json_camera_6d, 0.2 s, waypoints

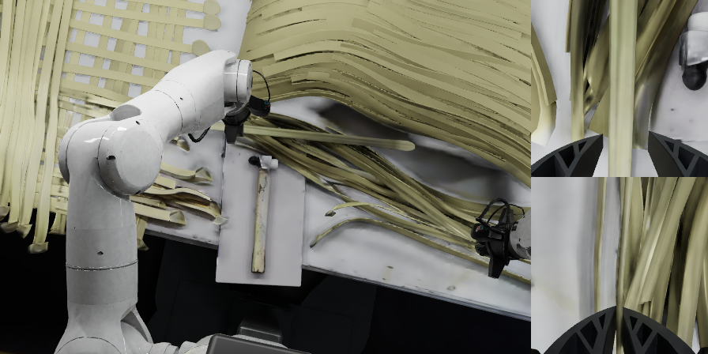R 486 156 1156, -13 20 97, 31 -92 23, 3. L -62 -125 1202, 6 21 98, -10 97 -20, 42. Camera 1246, 0 -20 -98
{"right": {"position": [0.486, 0.156, 1.156], "rotation": [-0.941, -0.335, -0.054, 0.315, -0.921, 0.230], "gripper": 0.003}, "left": {"position": [-0.062, -0.125, 1.202], "rotation": [0.993, 0.083, -0.078, -0.097, 0.975, -0.201], "gripper": 0.042}}

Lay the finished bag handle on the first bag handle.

{"right": {"position": [0.486, 0.158, 1.166], "rotation": [-0.941, -0.334, -0.054, 0.314, -0.921, 0.229], "gripper": 0.000}, "left": {"position": [-0.052, -0.124, 1.206], "rotation": [0.993, 0.089, -0.077, -0.104, 0.971, -0.217], "gripper": 0.037}}
